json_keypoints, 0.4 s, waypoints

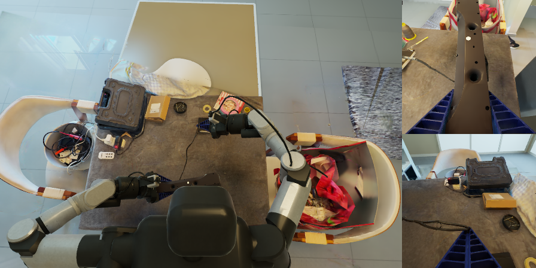R 513 -16 222, 15 91 -38, 99 -15 2, 3. L 232 106 211, 11 -84 -52, -99 -13 0, 52. Camera 37 -23 1312, 37 0 -93, -1 -100 0
{"right": {"points": [495.3, -125.6, 268.3, 501.8, -14.5, 222.2, 524.3, -17.9, 222.7]}, "left": {"points": [219.5, 207.6, 273.8, 196.6, 101.7, 211.0, 267.9, 110.8, 210.7]}}

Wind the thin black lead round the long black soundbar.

{"right": {"points": [494.5, -124.1, 295.2, 501.0, -13.4, 248.2, 520.8, -16.2, 248.7]}, "left": {"points": [222.3, 208.7, 248.5, 216.8, 106.0, 184.7, 247.6, 109.4, 184.2]}}
